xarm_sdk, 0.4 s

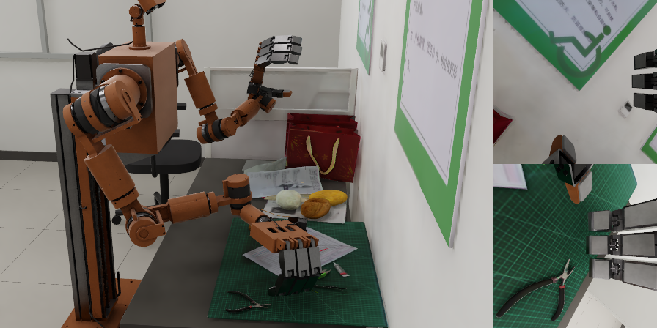R 520 -437 41, 1 4 -100, 30 95 4, 30, tips -136 -56 127, -128 -89 124, -105 -116 122, -85 -144 112. L 460 401 409, 93 2 -38, 38 -2 92, 121, tips -131 38 143, -217 178 107, -191 209 105, -162 233 93. Camera 517 -1776 866, -10 93 -34, 99 10 0
right.set_servo_cartesian([520.1, -437.4, 41.2, 177.5, -0.4, 162.7])
right.set_gripper_position(223)
right.move_thumb(-135.6, -56.1, 127.4)
right.move_index(-127.8, -89.3, 123.9)
right.move_middle(-105.0, -116.3, 122.2)
right.move_ring(-85.2, -143.9, 111.7)
left.set_servo_cartesian([460.4, 400.6, 409.5, 112.3, -1.7, 90.5])
left.set_gripper_position(850)
left.move_thumb(-131.2, 38.1, 143.2)
left.move_index(-216.9, 178.3, 106.5)
left.move_middle(-191.2, 208.6, 104.9)
left.move_ring(-161.9, 233.3, 93.0)

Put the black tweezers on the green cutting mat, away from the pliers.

right.set_servo_cartesian([542.7, -424.7, 40.4, 177.9, 0.2, 162.7])
right.set_gripper_position(218)
right.move_thumb(-136.0, -56.5, 126.8)
right.move_index(-127.7, -89.2, 123.8)
right.move_middle(-105.0, -116.1, 121.5)
right.move_ring(-85.5, -144.1, 111.7)
left.set_servo_cartesian([460.9, 403.4, 410.0, 112.3, -1.9, 90.6])
left.move_thumb(-131.5, 37.7, 143.3)
left.move_index(-216.1, 177.8, 107.2)
left.move_middle(-190.6, 208.1, 105.5)
left.move_ring(-161.6, 233.1, 93.2)
